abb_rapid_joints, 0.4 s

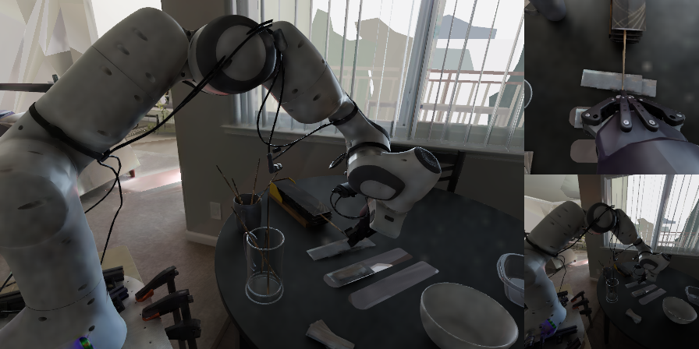R joints -4 49 -10 -91 44 125 56, 669 -51 47, 3 47 -88, 99 -10 -2, 0. Camera 52 -504 562, 51 76 -39, 83 -56 1
MoveAbsJ [-4.5,48.6,-9.5,-90.7,44.2,125.4,55.5], vmax, fine, tool0;
g_MoveTo 0.1;

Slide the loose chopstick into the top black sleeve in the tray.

MoveAbsJ [-3.2,47.4,-8.9,-93.3,45.6,129.0,55.6], vmax, fine, tool0;
g_MoveTo 0.0;
